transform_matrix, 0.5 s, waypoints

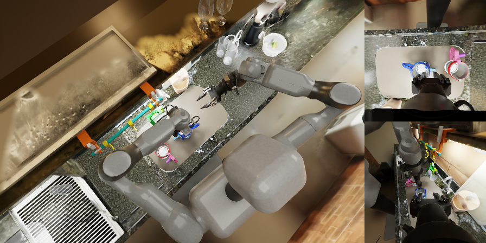R 389 -187 267, 20 67 -71, 96 -28 1, 49. L 367 -25 96, -1 0 -100, -7 100 0, 32. Camera 132 133 1272, 23 -18 -96, -62 -79 0
right matrix: 0.192 0.961 0.201 0.389 0.686 -0.278 0.673 -0.187 0.702 0.008 -0.712 0.267; gripper: 0.049
left matrix: -0.998 -0.067 -0.006 0.367 -0.067 0.998 0.002 -0.025 0.006 0.002 -1.000 0.096; gripper: 0.032

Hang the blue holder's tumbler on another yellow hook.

right matrix: 0.193 0.961 0.200 0.389 0.685 -0.278 0.674 -0.187 0.703 0.007 -0.711 0.267
left matrix: -0.998 -0.065 -0.005 0.367 -0.065 0.998 0.001 -0.025 0.005 0.001 -1.000 0.085; gripper: 0.033
